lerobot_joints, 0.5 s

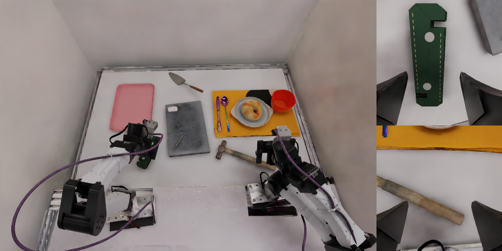R joints 26 8 22 -57 24 18, 147 -304 122, 78 -9 -62, -7 -100 5, 92. L joints -18 69 32 -21 5 7, 240 223 63, 46 -23 -86, -43 -90 2, 77. Camera -148 63 954, 49 -4 -87, -11 -99 -2
{"right_j1.pos": 26.0, "right_j2.pos": 8.5, "right_j3.pos": 22.4, "right_j4.pos": -56.6, "right_j5.pos": 24.0, "right_j6.pos": 17.7, "right_grip.pos": 100, "left_j1.pos": -17.6, "left_j2.pos": 69.4, "left_j3.pos": 31.8, "left_j4.pos": -21.1, "left_j5.pos": 5.3, "left_j6.pos": 7.2, "left_grip.pos": 84}

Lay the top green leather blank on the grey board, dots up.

{"right_j1.pos": 26.0, "right_j2.pos": 8.5, "right_j3.pos": 22.4, "right_j4.pos": -56.6, "right_j5.pos": 24.0, "right_j6.pos": 17.7, "right_grip.pos": 100, "left_j1.pos": -16.4, "left_j2.pos": 72.3, "left_j3.pos": 29.5, "left_j4.pos": -14.6, "left_j5.pos": 5.6, "left_j6.pos": 9.1, "left_grip.pos": 83}
